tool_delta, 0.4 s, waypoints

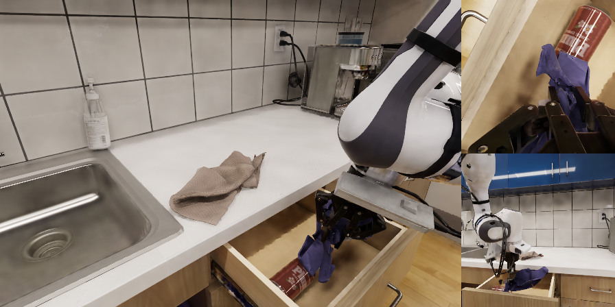R 202 382 420, -26 96 8, -90 -27 34, 23. Camera 542, 0 41 91, 100 1 0

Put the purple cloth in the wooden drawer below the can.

R454468540499507466477
